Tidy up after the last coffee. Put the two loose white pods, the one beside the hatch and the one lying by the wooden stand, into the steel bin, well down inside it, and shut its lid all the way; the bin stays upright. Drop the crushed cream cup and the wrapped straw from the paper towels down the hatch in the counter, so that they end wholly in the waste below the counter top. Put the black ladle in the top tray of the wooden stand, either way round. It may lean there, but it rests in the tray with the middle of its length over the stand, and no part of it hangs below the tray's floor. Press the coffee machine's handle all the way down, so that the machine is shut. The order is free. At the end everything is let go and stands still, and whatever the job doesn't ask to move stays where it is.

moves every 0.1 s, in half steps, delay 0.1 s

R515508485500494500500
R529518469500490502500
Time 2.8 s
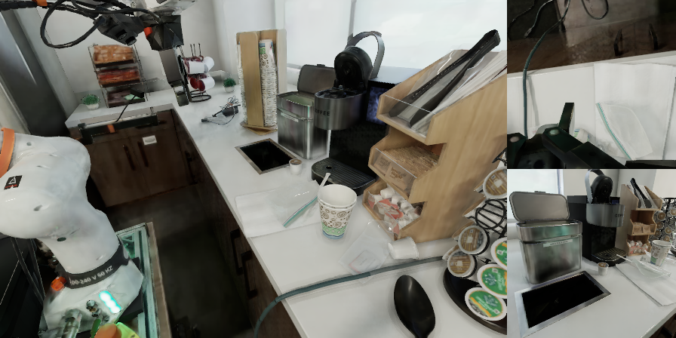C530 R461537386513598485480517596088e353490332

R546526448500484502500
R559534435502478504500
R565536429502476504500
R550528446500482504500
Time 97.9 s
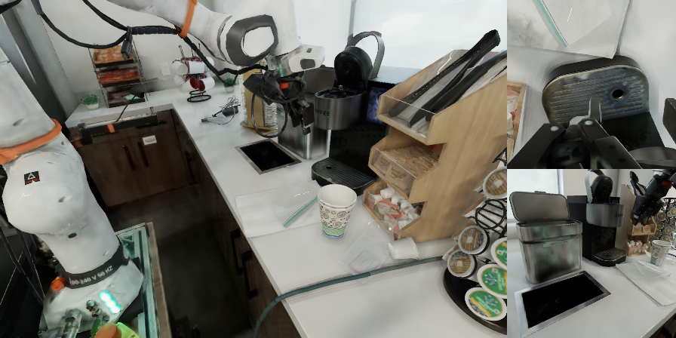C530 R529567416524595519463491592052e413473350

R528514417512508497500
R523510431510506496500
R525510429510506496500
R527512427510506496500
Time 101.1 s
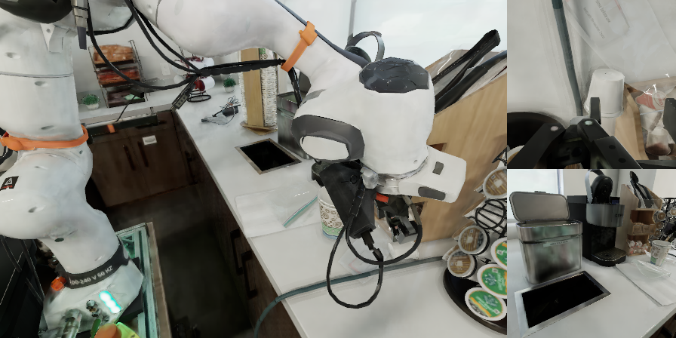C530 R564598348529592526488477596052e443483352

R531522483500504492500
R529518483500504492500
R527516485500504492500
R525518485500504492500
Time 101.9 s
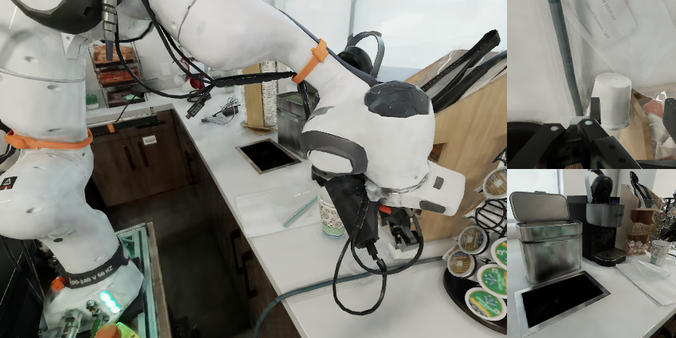C530 R567604350529592526488477597052e448487354

R521508481500504494500
R519502481500504492500
R517500481500504492500
R515500483500504492500
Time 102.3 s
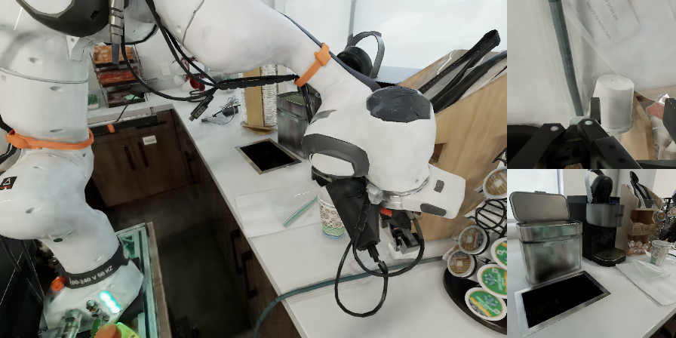C530 R567606350529592526488477597052e449488354

R515500481500504494500
R511500482
R509502488
R506500496
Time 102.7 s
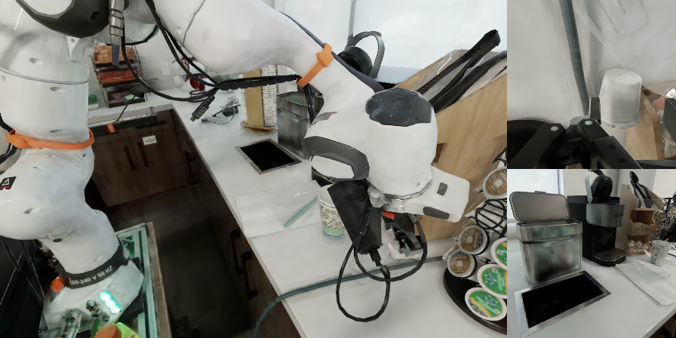C530 R569605348531592525489477597052e449488354

hold
hold
hold
hold
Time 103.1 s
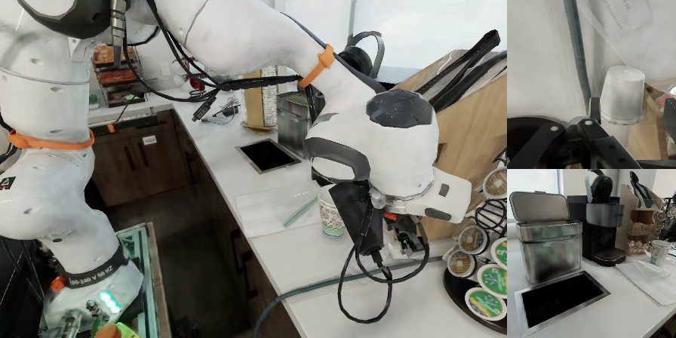C530 R569605348532591525489477597052e450488354

hold
R506522506
R510538510
R512542511
R514544509
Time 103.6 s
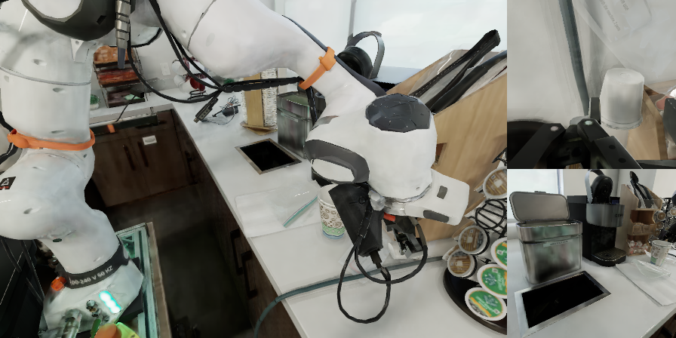C530 R570608349532591526489477597052e451489354

R516538507
R516532505
R516526505
R514522503
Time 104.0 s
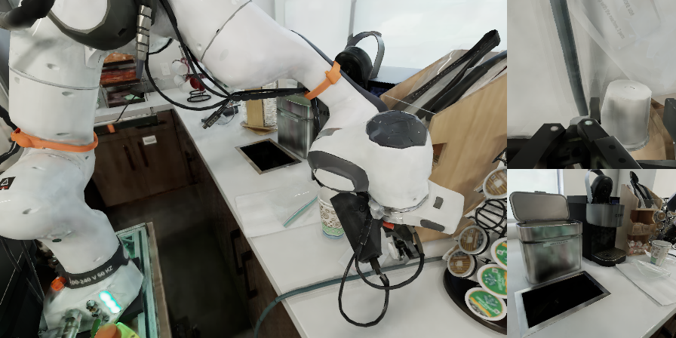C530 R571614350531592525489477597052e455492355

R512518503
R510518502
R510516502
R510516502
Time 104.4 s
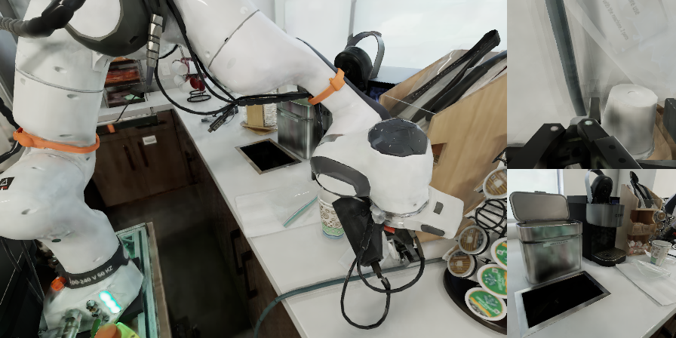C530 R572617351531592525489477597052e457494356

R508512500
R506506500
R504502498
R504500498
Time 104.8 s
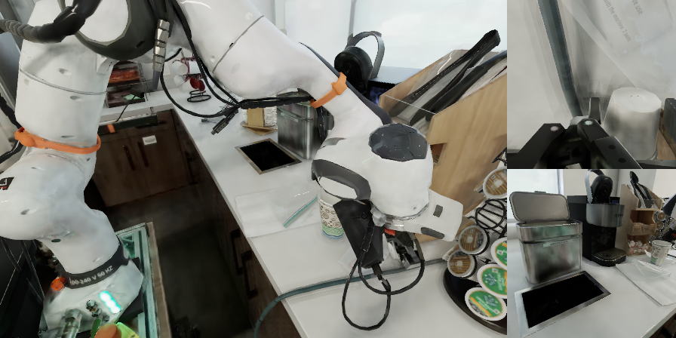C530 R573619351531592525489477597052e458496356

R502500498500498498460
R502500498500498498460
R502500498500498498460
R500500498500500500461
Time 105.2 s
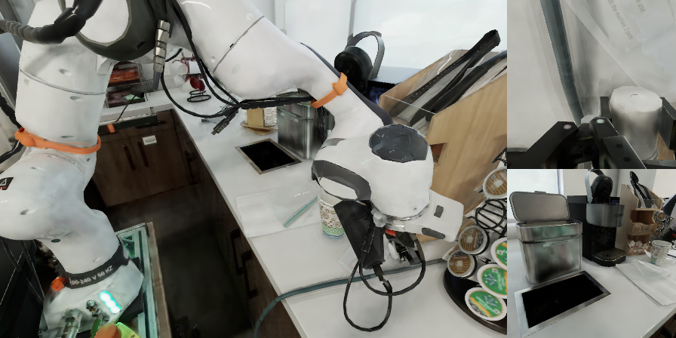C530 R574619351532591525489477597036e458496356

R498500500500500500466
R498500500500500500466
R498500502500500500466
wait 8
R490480494
R483458487
R467414476
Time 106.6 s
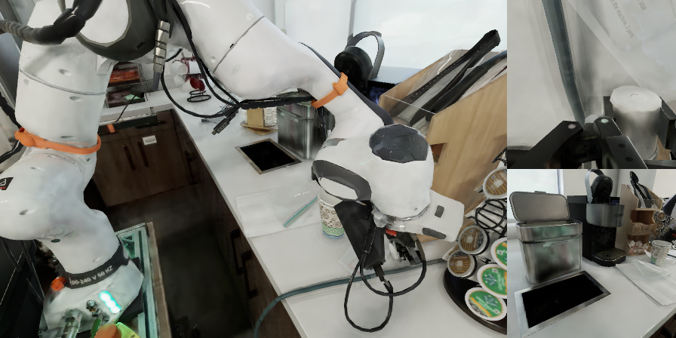C530 R574618351532591526488477597034e458495355

R452376466
R434346463
R435378477
R425376483504500506490
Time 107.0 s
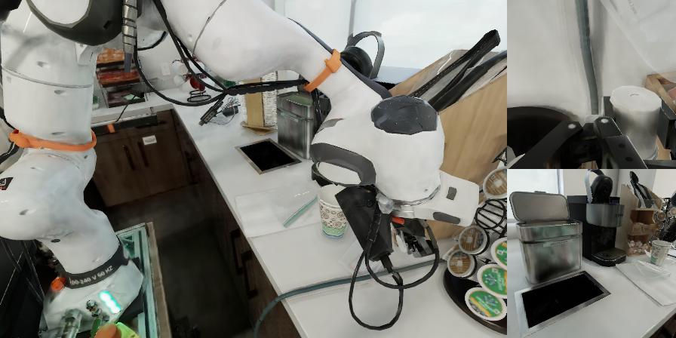C530 R573604346535591524487479597034e451489353

R413388516500498508490
R404386544498494508490
R405406574498492508490
R408428586500492508490
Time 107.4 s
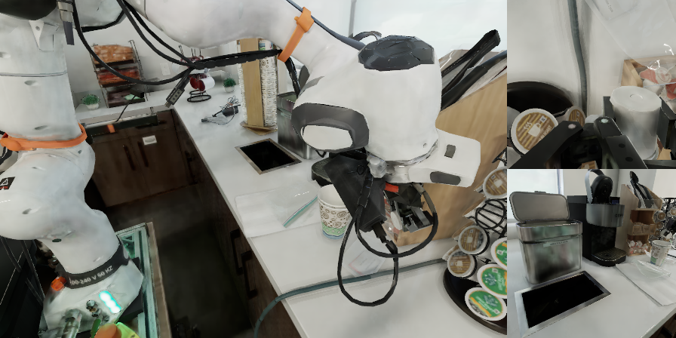C530 R565587347534591524485480597034e438481350

R414450586498492508490
R431472563498496508490
R437478563498496506490
R441480565498496506490
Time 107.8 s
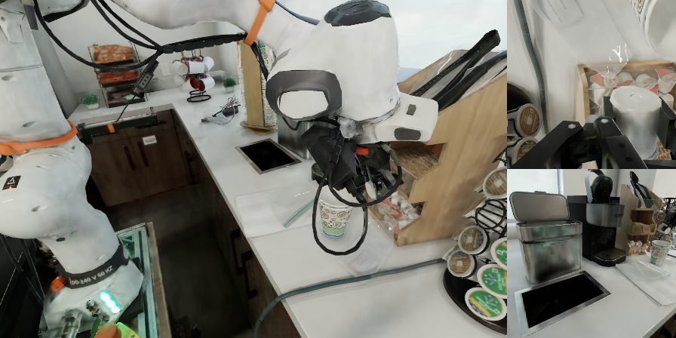C530 R557580360532591525480481596034e428476349

R441478575496494506490
R447478562496496504490
R447476564496496504490
R447476564496496502490
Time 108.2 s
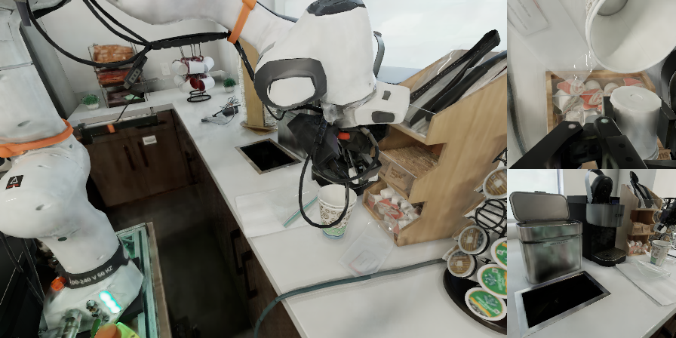C530 R552578371530592525476482595034e423475349

R445474572494494502490
R451478558496496502490
R451478560496496502490
R449478562496496502490
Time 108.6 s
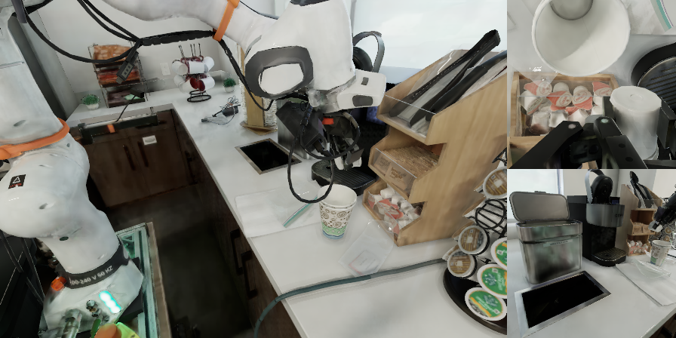C530 R547575382528592525471483594034e419474349

R447476570494496502490
R453480556494498504490
R451478558494498504490
R451478560494498504490
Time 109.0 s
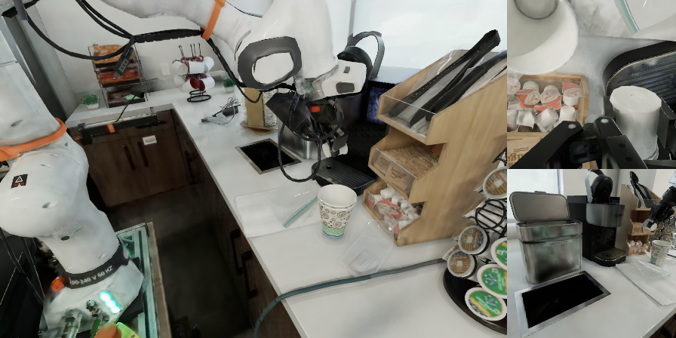C530 R542572393528593525467485593034e416473349

R445476568494496504490
R450480552494498504490
R450478554494498506490
R450478554494498506490
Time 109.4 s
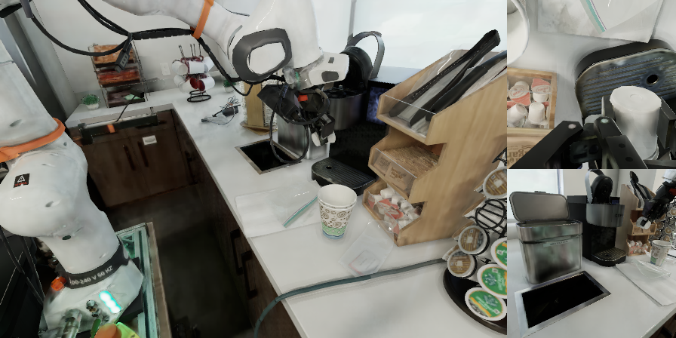C530 R538569405528593525464486592034e414473350

R447476564494496506490
R456478550494498504490
R458474552494498504490
R459472556492498504490
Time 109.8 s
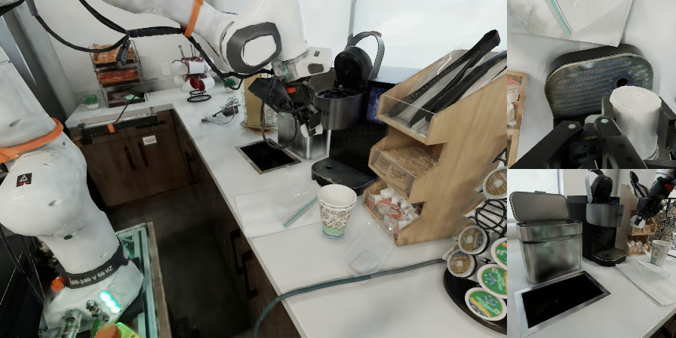C530 R532567415526593525460487591034e412473351

R457470566492498506490
R464474552492500504490
R465474554492500504490
R465476554492498504490
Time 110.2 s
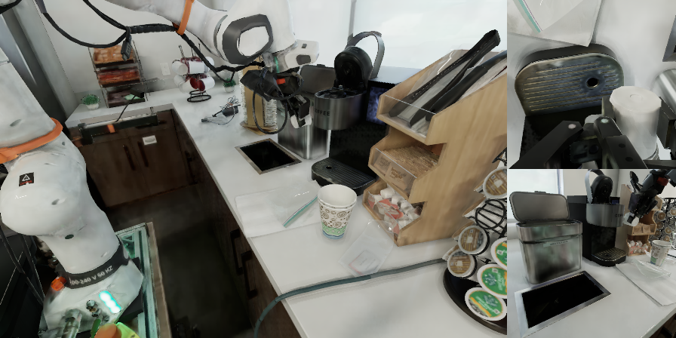C530 R527564426525593525457488589034e411473352

R463474564492498504490
R472478553492500504490
R475480557492500504490
R479480561490500504490
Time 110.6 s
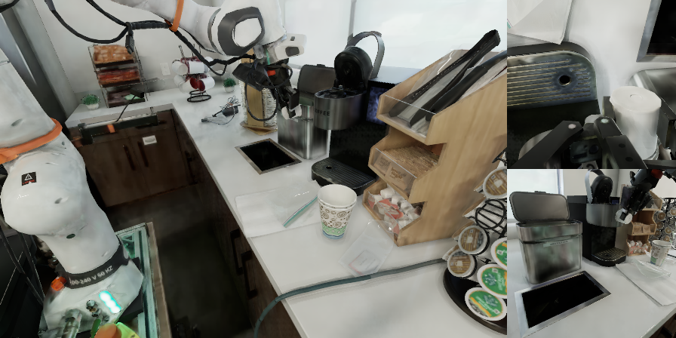C530 R521561437525594525454489588034e411473353

R479480573490498504490
R485486559490500504490
R493488564492500506490
R503488568492500506490
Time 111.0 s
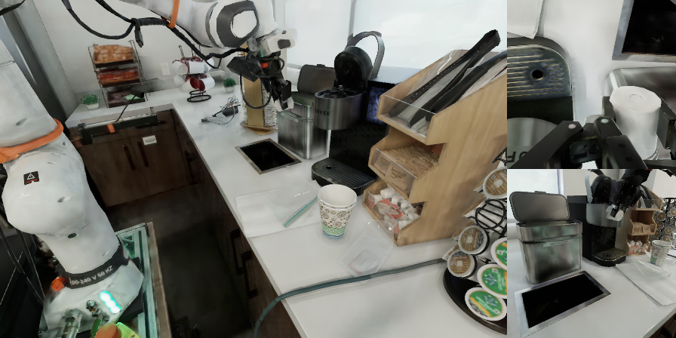C530 R517558448523594525451489586034e413473356

R508486578492500504490
R509488564492502504490
R521492569492502504490
R533494570492502506490
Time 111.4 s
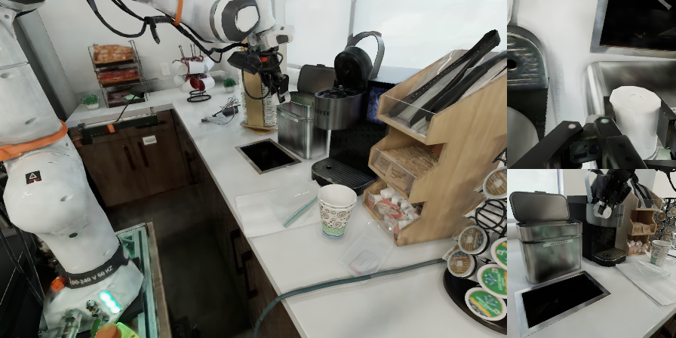C530 R516556459522594525448489585034e417475361

R543492578494502506490
R539496564494502504490
R551500562494504504490
R559502563494504506490
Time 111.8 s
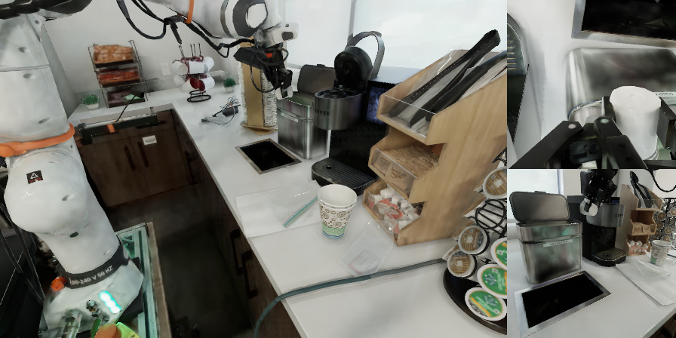C530 R519555470520594526447488584034e424478367

R569500569494504506490
R561502557494504506490
R563504557494504504490
R562504555494504504490
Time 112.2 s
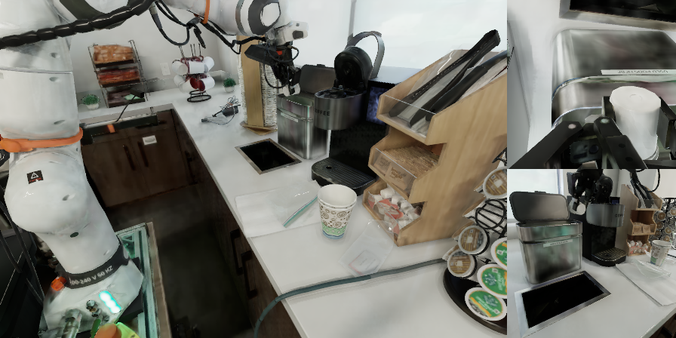C530 R527555478517595527446486583034e433484375

R560502553494504504490
R556502547494504504490
R548502540494504502490
R535500526494504502490
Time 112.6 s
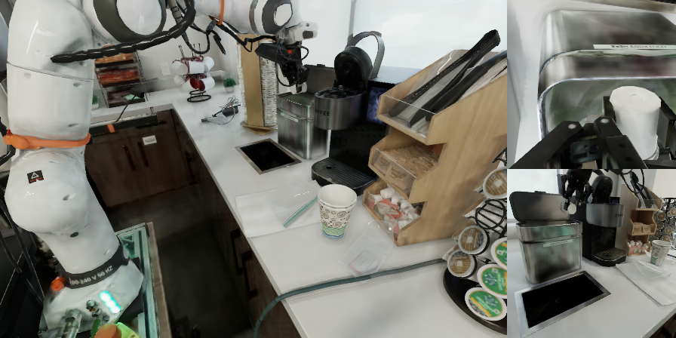C530 R534555486515595528447484583034e441490381

R529500521494502502490
R523498517492502502490
R521498515492502500490
R521500515492502500490
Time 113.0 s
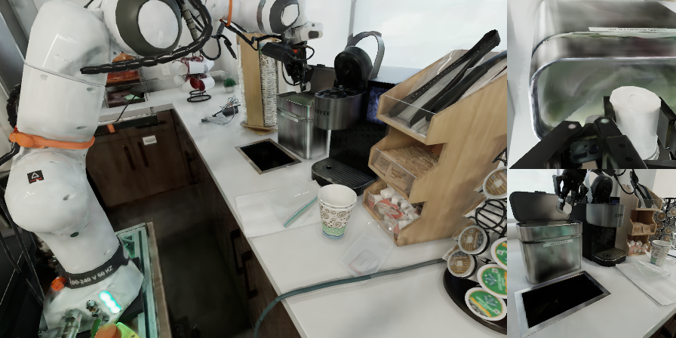C530 R538555489514595529447483583034e445495384

R519502513492502500490
R519502513492502500490
R520502511492502500490
R516502507492502500490
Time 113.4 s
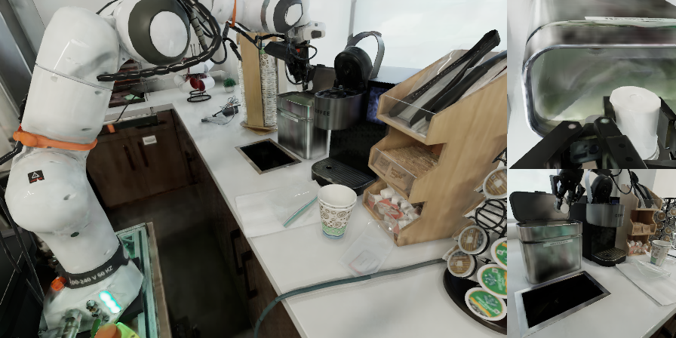C530 R540555492513595529447482583034e447499387

R510502502492502500490
R506500498492502498490
R504500496492502498490
R502500496492502498490
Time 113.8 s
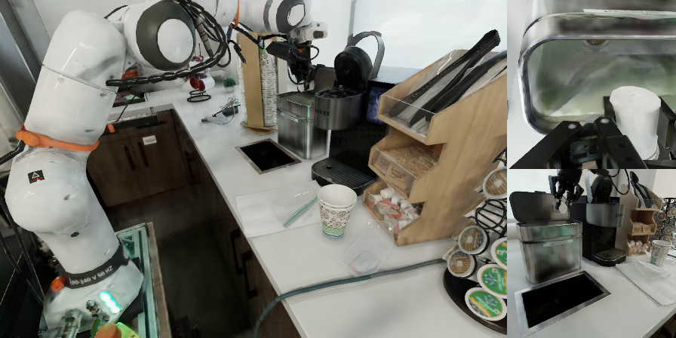C530 R541556493513595530447481583034e449501388

R502500496492502498490
R500500496492502500490
R502502498494504500490
hold
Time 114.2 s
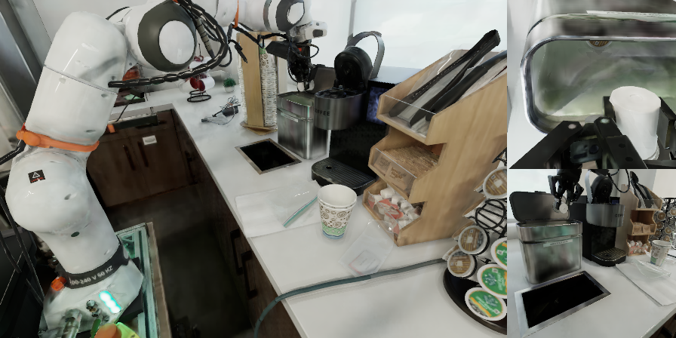C530 R541555493514595527446484583034e449502389

R504502498
R502500498
R502500496
hold
